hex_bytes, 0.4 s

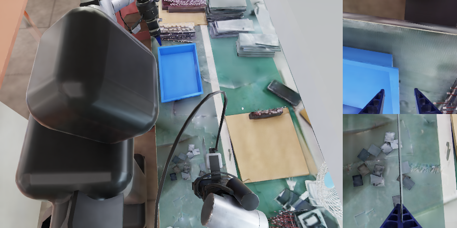R 125 747 122, -3 86 50, 100 0 8, 2. L -62 875 837, 21 96 -18, -17 21 96, 36. Camera 948, 0 90 43, 100 0 0

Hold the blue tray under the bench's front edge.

8037FF7FD800800800FFF76E7D48277C980E817A7D
